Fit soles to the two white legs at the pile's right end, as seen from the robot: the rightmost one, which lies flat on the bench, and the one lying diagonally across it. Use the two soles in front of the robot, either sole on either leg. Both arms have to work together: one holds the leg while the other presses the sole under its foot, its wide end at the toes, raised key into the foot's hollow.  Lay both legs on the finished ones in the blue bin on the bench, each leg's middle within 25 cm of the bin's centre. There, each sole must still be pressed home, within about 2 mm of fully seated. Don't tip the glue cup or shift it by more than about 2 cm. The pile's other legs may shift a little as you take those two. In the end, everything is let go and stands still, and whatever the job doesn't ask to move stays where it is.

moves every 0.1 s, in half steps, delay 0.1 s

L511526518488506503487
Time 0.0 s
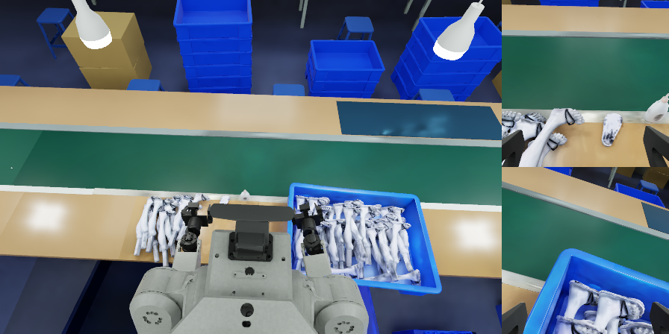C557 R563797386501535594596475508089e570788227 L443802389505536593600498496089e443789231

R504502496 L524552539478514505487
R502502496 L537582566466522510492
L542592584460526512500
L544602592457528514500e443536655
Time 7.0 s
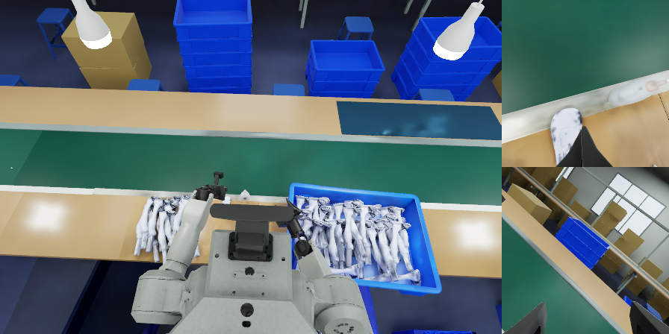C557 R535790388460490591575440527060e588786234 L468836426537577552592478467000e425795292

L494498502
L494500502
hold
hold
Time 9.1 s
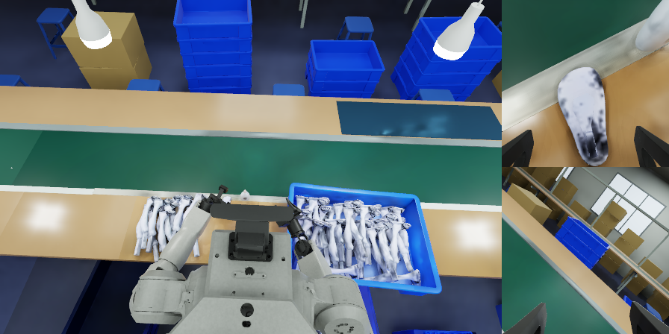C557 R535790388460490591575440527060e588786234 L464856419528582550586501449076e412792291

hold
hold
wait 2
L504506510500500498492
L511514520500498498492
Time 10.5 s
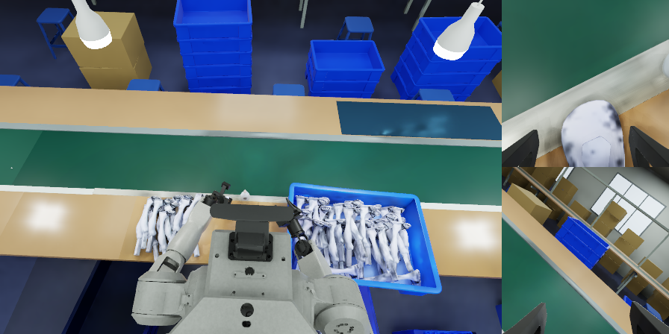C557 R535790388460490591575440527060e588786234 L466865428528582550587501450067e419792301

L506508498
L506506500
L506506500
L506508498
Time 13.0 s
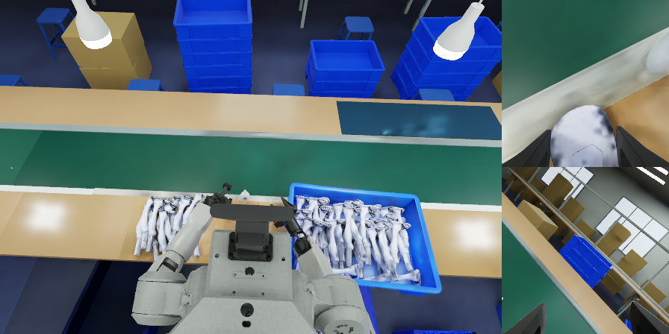C557 R528788388447483583568433529060e591787241 L468862425529583548586498450048e417792300

R437478515531462485500 L472366507501494482490
R437480515531462485500 L480362495498492466490
R437478515531464485500 L483374479494492454490
R437478515531464485500 L487382471492490446490e468496457
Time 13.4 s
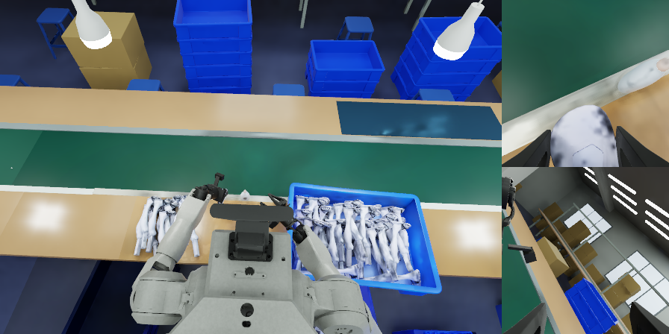C557 R515784390426474562553420530060e595789256 L465837425543577547586480454048e410790296

R437478515531464485500 L489388468492490446490e474498457
R435478517531464485500e523492615 L487388471492490448490
R435476517531464485500e526484623 L483390473492488448490
R423478513533458482500e516480633 L491388470492488444490
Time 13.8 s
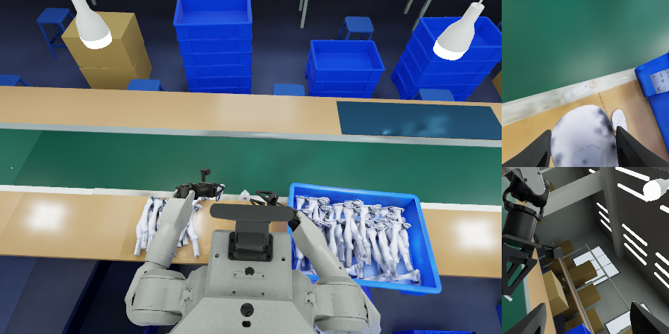C557 R502781391411472537538411524060e596790273 L464814419568558546574443463048e406790288

R413476520537456480500e498480644 L485392471492488446490
R395476521533464484500e476484637 L483394473492488448490e474492459
R377480518527470487500e462486630 L489394470492488448490e484494459
R379484515518480491500e457490606 L489404474492490454490
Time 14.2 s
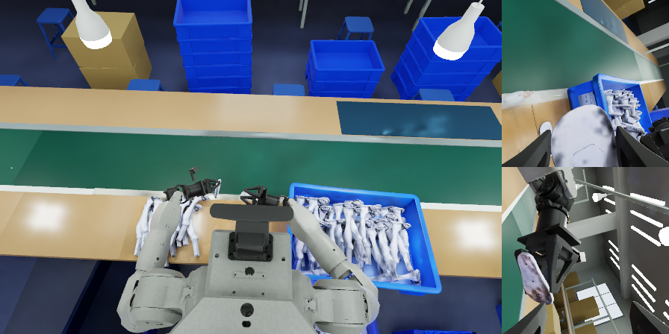C557 R490780393404477515526405515060e597787291 L463792413583530547546415473048e402789281

R384484513510488498500e456492586 L489418478492490460490
R420486512506496500500 L497444484495492472490e487494477
R456490512 L503456486497496480490e459482484
R484498505e505490522 L492482494
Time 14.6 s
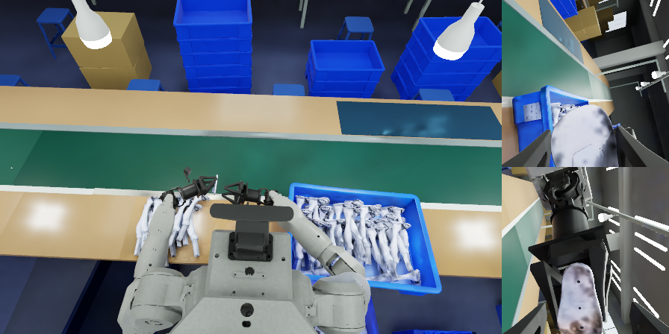C557 R470776395403477505523403511060e590786306 L463778408586509550521404480048e403790275

R496508500e515488517 L480488507502496502490
R502508498 L492492508
R506496510 L498496506
R502496506 L496494506
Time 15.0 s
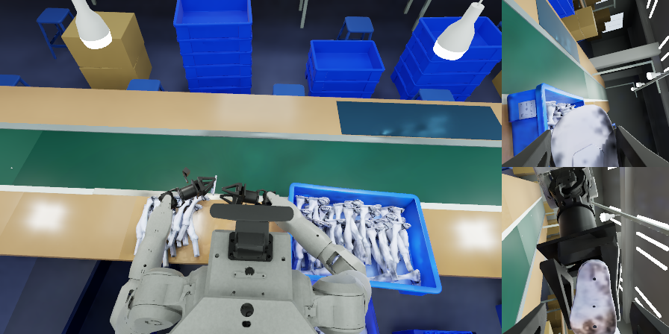C557 R469778394403478506522403511060e591785307 L462777407586508551520404481048e399788274

L496492506
L496494504
L498496502
hold
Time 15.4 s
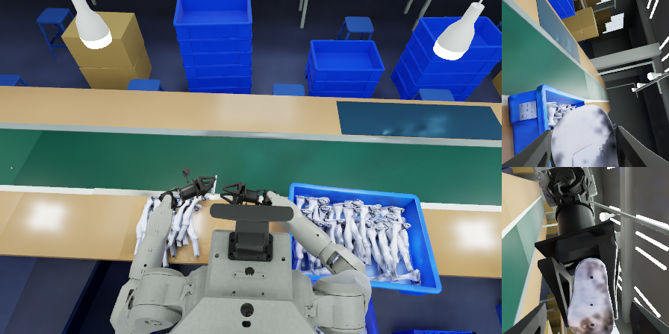C557 R469778394403478506522403511060e591785307 L462777408586508551521404481048e399788274

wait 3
R492496504498500502500
R484492507496502502500
R472490509494504502500e501490524
R462484508494504504500e499488530
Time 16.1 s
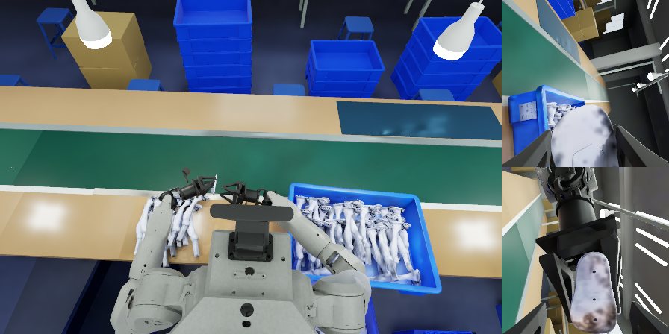C557 R468778396403478508523404513060e591785308 L462776408586508551521404481048e399788274

R466484506
R476482509
R478492503
R482494501e503488524
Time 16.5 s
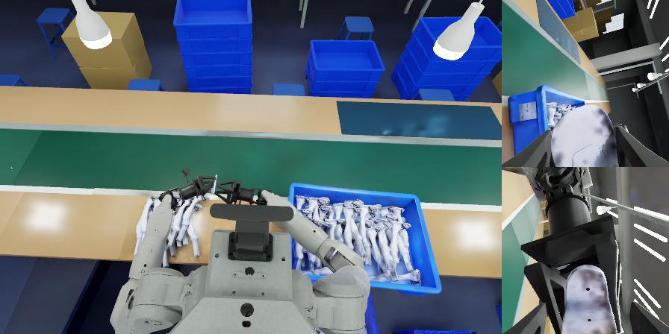C557 R463776397403476510525404514060e590783312 L462776408586508551521404481048e399788274

R490498500e509486520
R498496500
R508494508
hold
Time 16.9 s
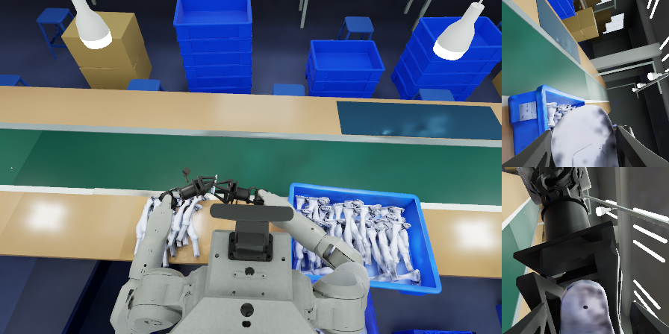C557 R460775397403476509525404514060e589782315 L462776408586508551521404481048e399788274

hold
hold
R500500498500500500460
R500500500500500500460
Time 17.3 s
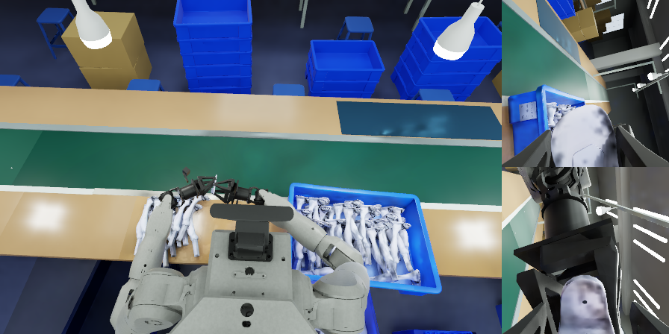C557 R460775397403476509525404514054e590782315 L462776408586508551521404481048e399788274

R500502500500500500460
R500500500500500500462
R500498500500500500462
R500498500500500500462
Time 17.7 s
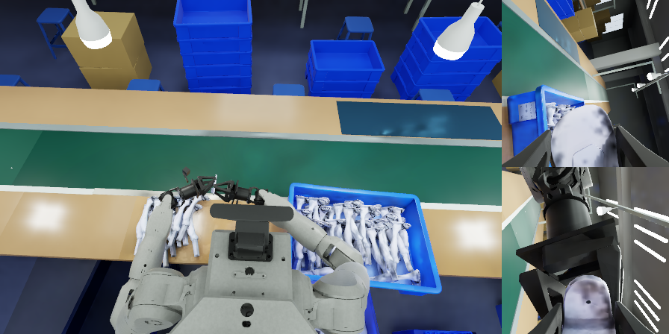C557 R460775397403477509525404514038e590782315 L462776408586508551520404480048e399788274

hold
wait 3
L500502500500500500514
L500502500500500502513
L500502500500500500513
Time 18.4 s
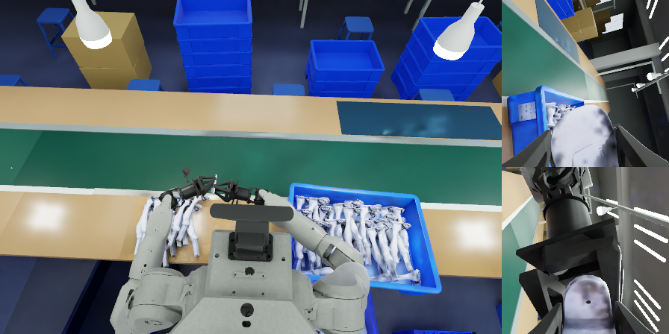C557 R460775397403476510525404514038e590782315 L462776408585508551521404481052e399788274

hold
hold
hold
hold
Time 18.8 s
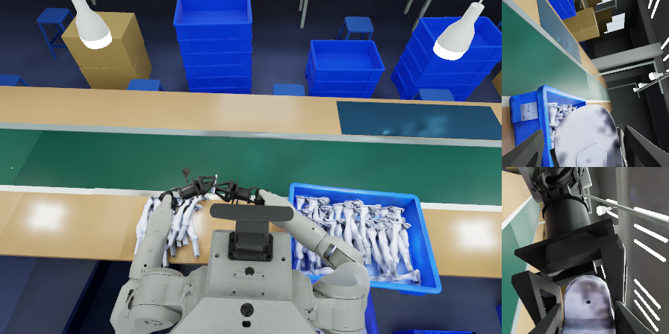C557 R460775397403476510525404514038e591782315 L462776408585509551521404480060e398787274

R532510497 L476498491
R564516493498500500490 L451496484
R592524498468494495490 L419506476500500508500e405444470
R600532502437486489490e602444503 L406520468501500514500e380424465
R590524502425482487490e603428523 L409550476504502534500e369410478
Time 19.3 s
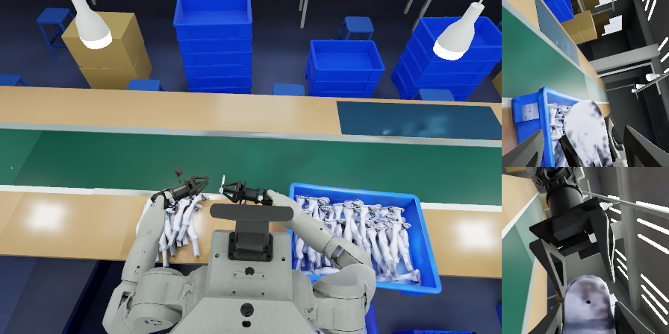C557 R471777397403478511524407526038e598779313 L453775406585508552521405479060e392784271

R582514500419478486490e598420534 L411574486506502552500e373404492
R585500512413480486490e588418536 L424592497509504564500e384404509
R587498514405478486490e580418534 L436598503509506568500e397406521
R587508510397478483490e573422529 L442598507509506570500e411414528
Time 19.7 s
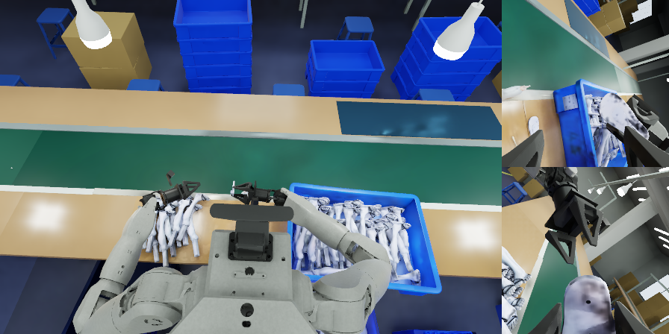C557 R481780397401488508514423563038e611770315 L441784404582526552544414475060e374771270

R590512506391476481490e565428525 L444596510511504570500e429424531
R594512508387478481490e559432519 L448588512511504566500e447440532
R596510508385480479490e551438518 L457570516511504558500
R599510512385482477490e543446516 L463564518510504552500
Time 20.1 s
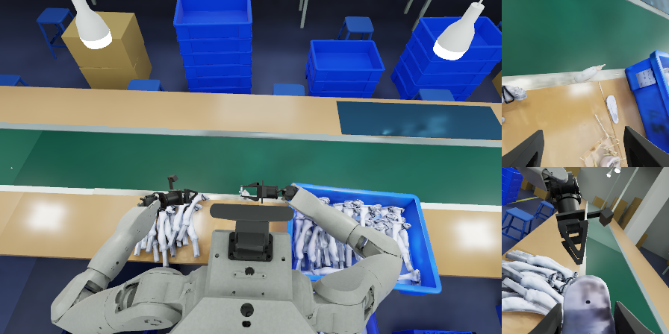C557 R491783398400501502502462592038e618762319 L432804405565557551576443468060e363759275

R597512512391484475490e535452516 L467564518510504552500
R589514514403488474490e525460517 L467570514508502552500
R577518517417492474490 L467572516510502550500
R565520517427494473490 L469580517510504548500
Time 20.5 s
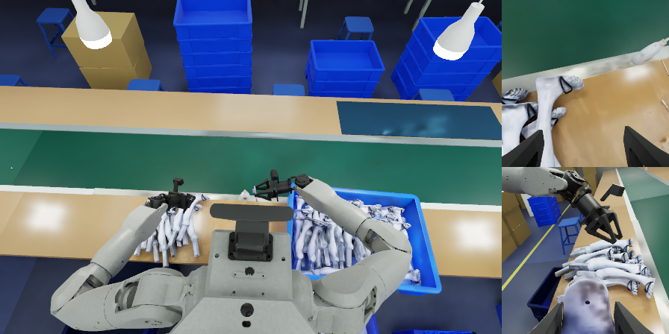C557 R507787399402513487491529595038e624754322 L426818407542573554590476463060e362757279

R561522515431494473490 L469588517508502546500e517518527
R553516516441496477490 L483582513505500526500
R545512518451498480490 L496572510502500506500
R531506513465498488490e491494516 L496552510
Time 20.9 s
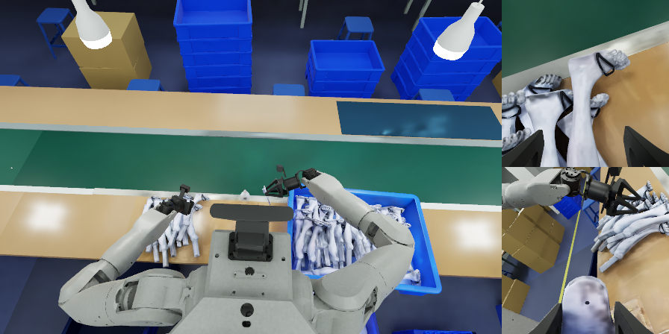C557 R519791400406521474497571571037e625749326 L421836409524579557592500461060e365761283

R523506511476498491490e493498512 L496540506
R506502506488498497490 L502518502
L502504504
R496500502
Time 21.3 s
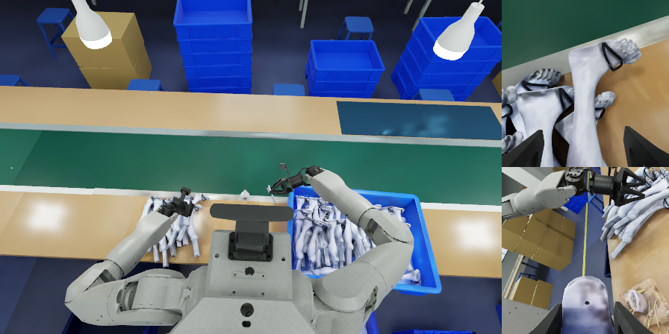C557 R523792401407522470500581559037e624748327 L421842409524579557592500462060e367763284

hold
hold
hold
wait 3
L502510502500500500489
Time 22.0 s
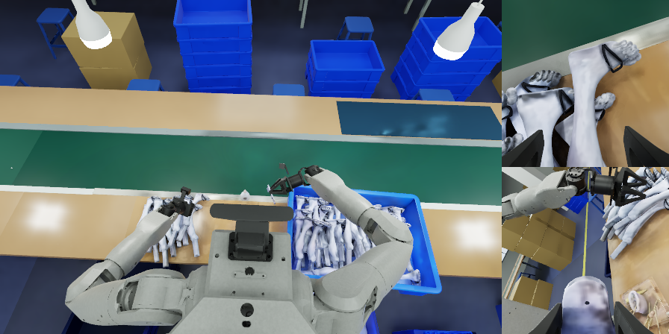C557 R523792402407522470500581559037e624748328 L421842410524579557592500462060e368764284

L504520506500500500489
L506534510498498500493
L509540512
L508542510
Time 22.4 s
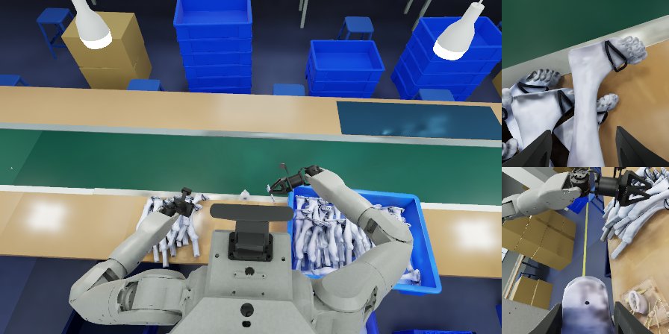C557 R523792402407522470500581559037e624748328 L421847411523579557592500462048e370766285

L504542506
L500540502
L500536500
L500524502
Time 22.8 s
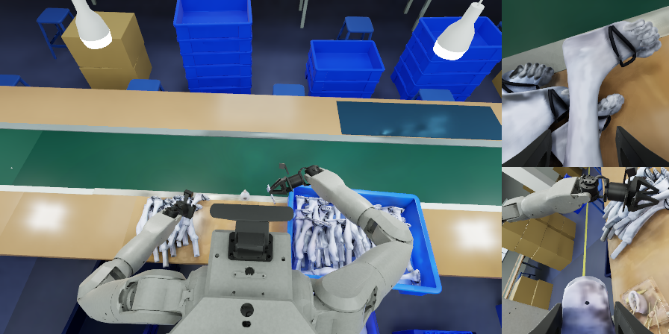C557 R523792402407522470500581559037e624748328 L422855412523579557593500462048e373769287

L502516502
L498512498
L498510494
L496508494
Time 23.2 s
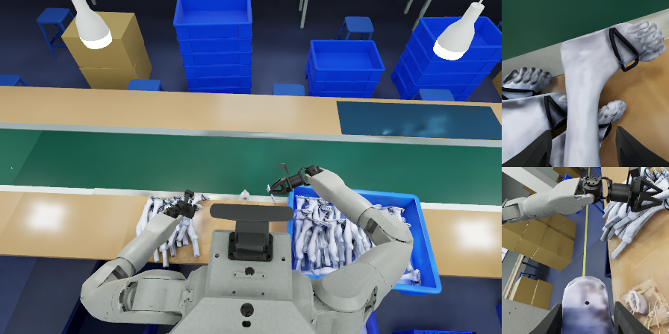C557 R523792402407522470500581559037e624748328 L422856413524578558593500462048e375770288

L496508494
L496508494
L496508494
L496508494
L496506494
L498506494498500502460
L498506494498500502460
L500502498500500500466
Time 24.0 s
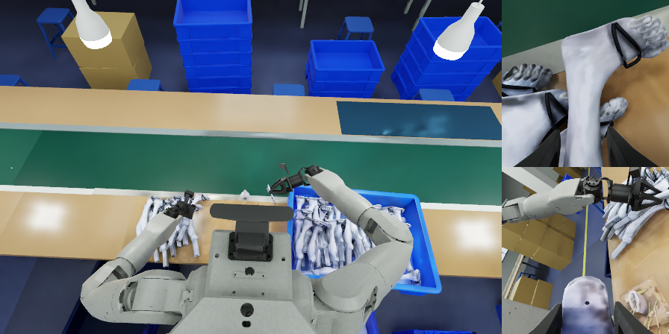C557 R523792402407522470500581559037e624748328 L422857413523578558593500462033e375771288

L500500500500500500471
L500500500500500500471
L500500500500500500471
L500484498
L500466498
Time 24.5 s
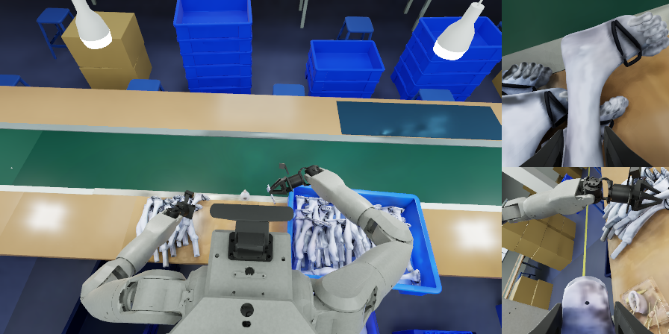C557 R523792402407522470500581559037e624748328 L422857413523579557593500462030e374770288

L502434498
L500402508
L518372507512506503490
L538362500520514507490
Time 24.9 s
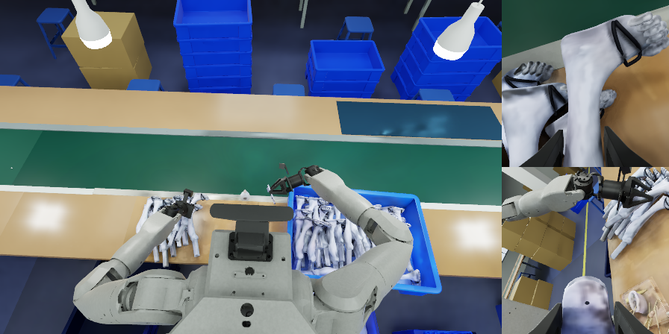C557 R523792402407522470500581559037e624748328 L422846411522580556593501462030e370766285

L579378480533526511490
L601402467543534516490e479480473
L618420459549538520490e491492474
L628428454549540518490
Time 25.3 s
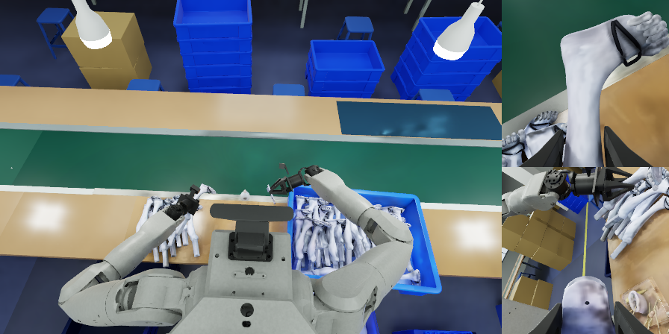C557 R523792402407522470500581559037e624748328 L435824408525566571583522450030e364760282

L628428458549540518490
L621424467553538520490
L619416479555538520490
L627414478553540518490
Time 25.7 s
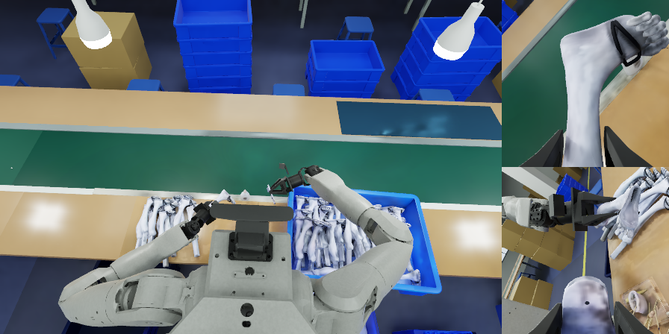C557 R523792402407522470500581559037e624748328 L460814397537547580561552441030e365761281

L629416482551536516490e531532523
L634416486551534514490e539540528
L624438500534524506490
L611456513518516501490
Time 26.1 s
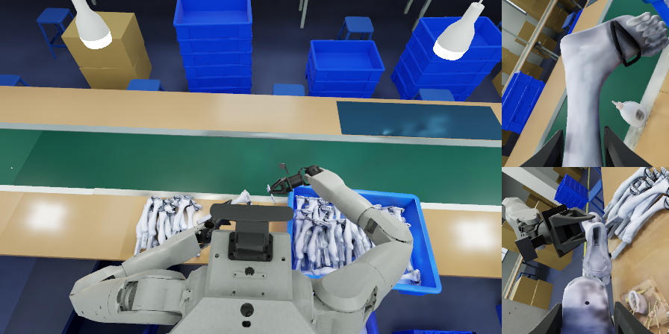C557 R523792402407522470500581559037e624748328 L484803392553527581538577449030e370766285

L577464529510504498490
L553470530508500498490
L529482517
L510488510
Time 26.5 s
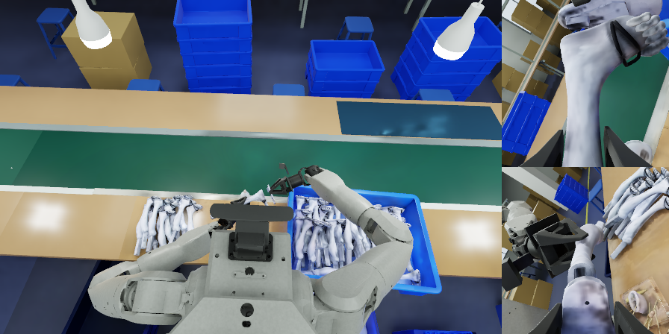C557 R523792402407522470500581559037e624748328 L498798395556522580537580452030e378773290

L502490506
L500488506
L500488506
L500488504
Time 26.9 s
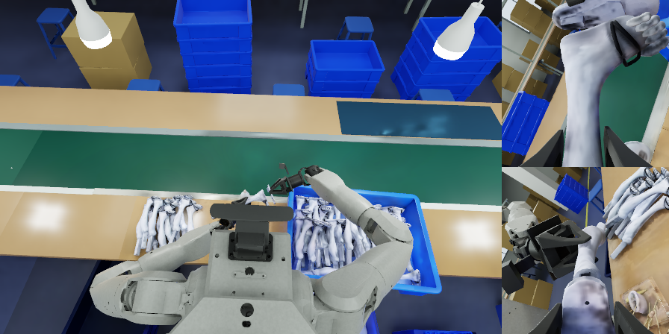C557 R523792402407522470500581559037e624748328 L499799395556523580536580452030e379774291

L502490502
L502492500
L502496500
hold
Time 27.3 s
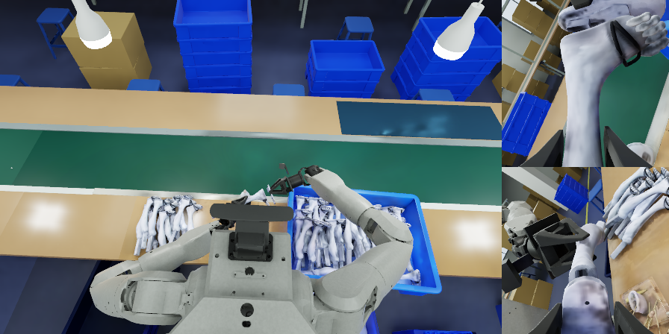C557 R523792402407522470500581559037e624748328 L499798396556522580537580452030e379774291

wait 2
R498500496500498500490
R496502494498496498490
R492504492
R490502494498496500490
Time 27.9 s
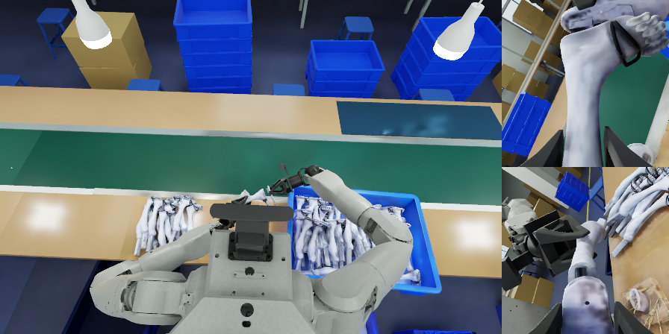C557 R522793401408522468500581558037e624748328 L499798396556522580537580452030e379774291

R488502495e497490512
R488502497e499490512
R486498499
R484498499
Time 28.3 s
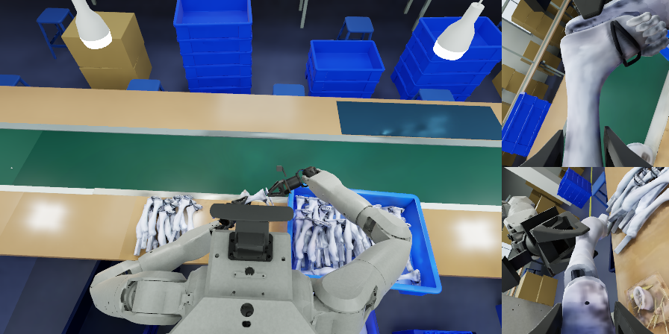C557 R521794399408522466499583556037e623747330 L499798396556522580537580452030e379774291

R480502495
R476504493500498502490
R472510491498496502490
R470514493498494504490
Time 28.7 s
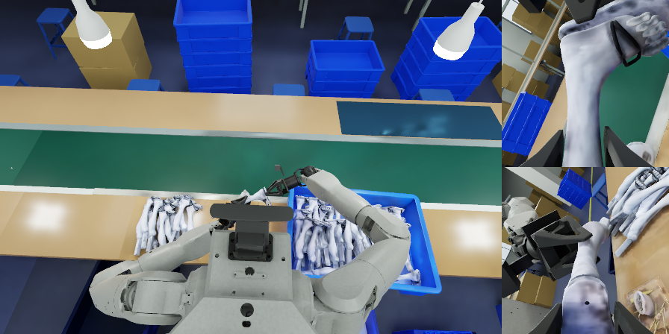C557 R518794400408522466499582557037e622748331 L498798396556522580536580452030e379773291

R463518490496494504490e473506521
R455520488496492506490e469508523 L506496498
R449522482496490506490 L510490496
R443522483496490506490 L512486495
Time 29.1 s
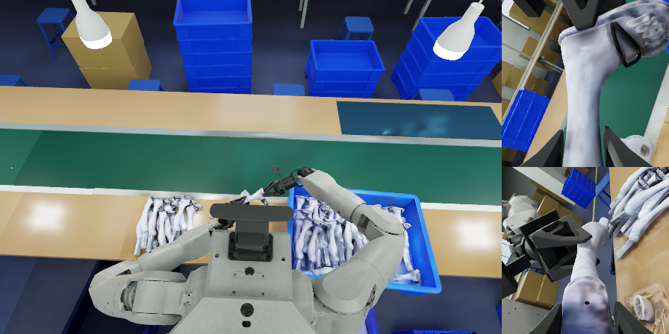C557 R515797400409520464496582556037e618748334 L497800396554524580536580452030e378773291

R441520475494490506490 L514484495502504496490
R439520469494490506490 L520480493504504494490
R442514467496490506490 L526474493504506492490
R446510464496490506490 L530470493506508492490
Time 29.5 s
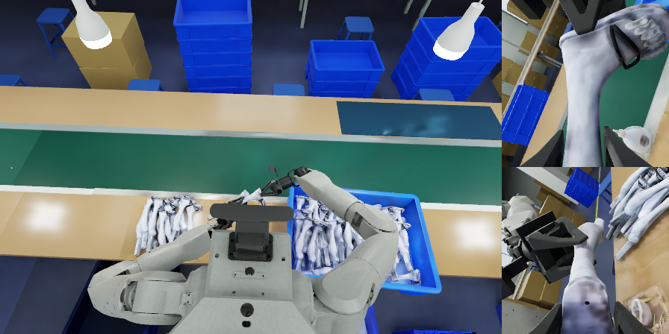C557 R512800402409518463494583555037e614750336 L494802397552526581535580452030e378773291

R448506464496490506490 L532468491506508492490
R450504464496490506490 L532466491506508490490
R477488469500496502490 L532466493506508490490
R503472476502500498490 L534466490506508490490
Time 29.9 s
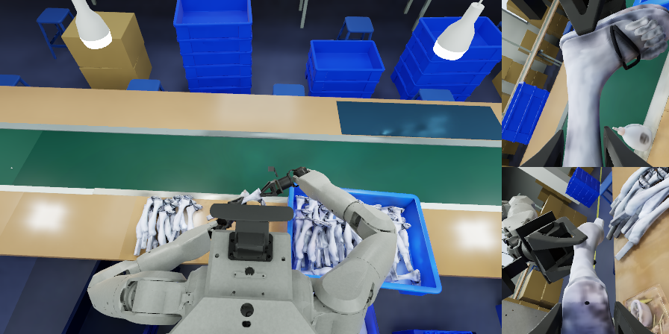C557 R512800402409518463494583555037e614750336 L494803397552527581535581452030e378773291

R519462479504502496490 L534466490506508490490
R528464489504504496490 L528474493502506494490
R514478493 L516484497
R504490494 L508494500
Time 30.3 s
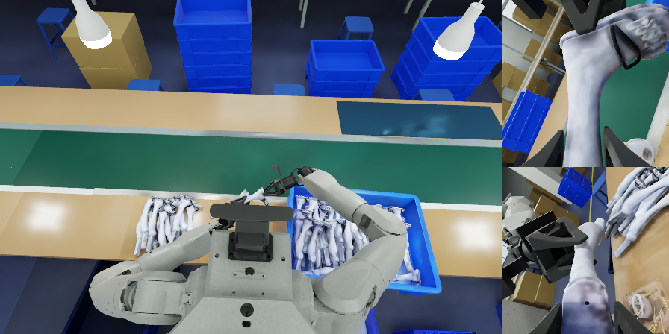C557 R516795400409522466498582557037e620747333 L498798396556522580536580453030e379773291

R496498496
R494498496
R494500496
R496500496
R496500496
R496498496
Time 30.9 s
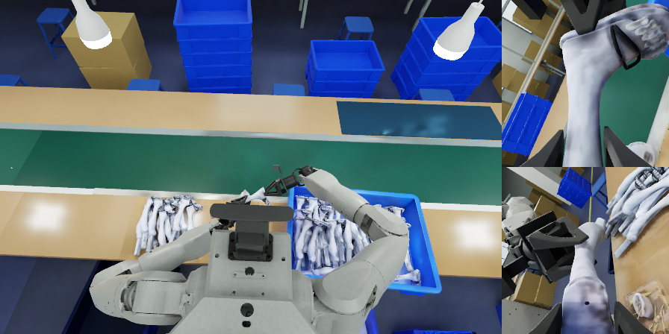C557 R517794400409522466499582557037e621747332 L499798396556522580536580453030e379773291

R496498496
R496498496
R496498496
R498500496500498500525
R498500496500498500525
R496498496498500502523
R502504506500502500505
R510506506 L496500502
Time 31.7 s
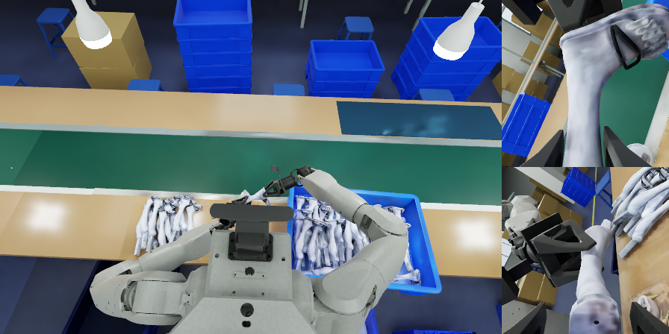C557 R515794398409521464496582557061e621747332 L499798396557522579536580452030e379774291

R508502506 L496500502
R506500506 L496500502
R531492515
R557488523
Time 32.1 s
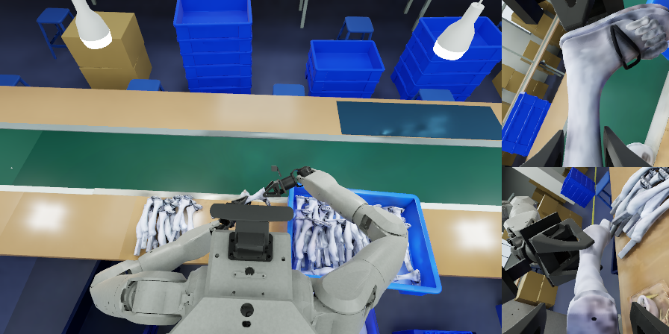C557 R515794399409520464496582556061e621747332 L499798396556522580536580452030e379774291

R594474536508506500500 L524500497484500499490
R618456545516510501500 L548500494468500497490
R626438540528516505500 L586492488452500494490
R624428536536520508500 L610482487444502491490
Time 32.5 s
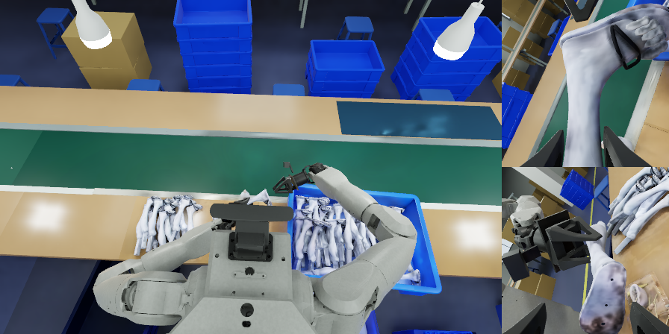C557 R531789404407521468497578562061e627742329 L503801395555536575536571439030e383776294

R617426525540520510500 L620482489440502491490
R613426519542520510500 L620480491440500491490
R611426517542522510500e555474425 L627488480444502493490e633546556
R611430515540522510500e549476426 L639496468444504493490e606512591
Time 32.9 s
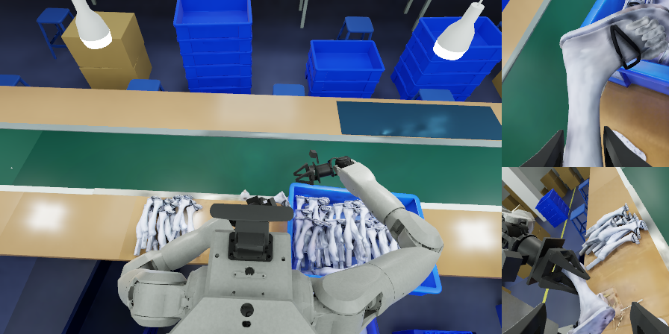C557 R553772411403520488502556583061e639733318 L523799392557561555538540417030e400784305

R611436513542522510500 L652504445452508490490e563460651
R611438511540522510500 L659510433454512492490e561446661
R609430513540522510500 L665510431464512496490e586464632
R609424517542522510500 L681510418472516493490e609482601
